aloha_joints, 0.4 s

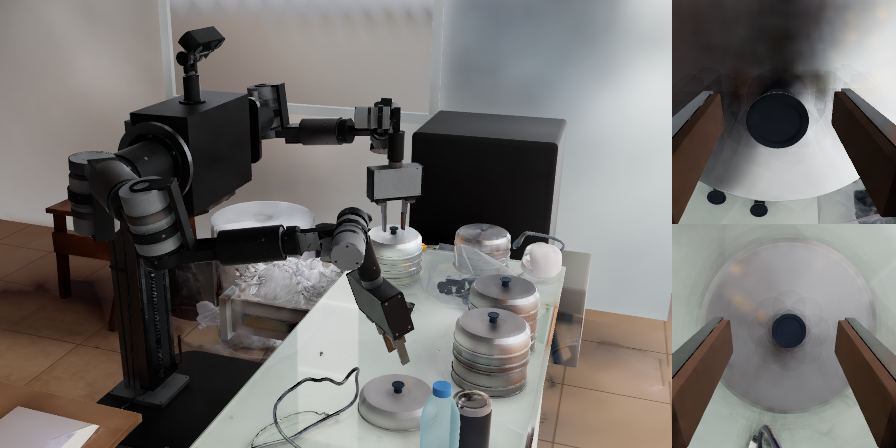R joints -3 51 15 -52 91 82 -33, 698 -500 127, 23 24 -94, 71 -71 0, 44. L joints -6 94 152 70 93 118 159, 520 109 148, 0 0 -100, 81 59 0, 45. Camera 1021 -1742 852, -32 88 -34, 94 34 0
[-0.112, 1.640, 2.656, 1.225, 1.622, 2.054, 2.767, 0.61, -0.057, 0.892, 0.264, -0.913, 1.580, 1.434, -0.573, 0.59]

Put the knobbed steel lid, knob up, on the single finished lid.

[-0.151, 1.648, 2.633, 1.206, 1.600, 2.084, 2.763, 0.62, -0.057, 0.892, 0.264, -0.913, 1.580, 1.434, -0.573, 0.59]
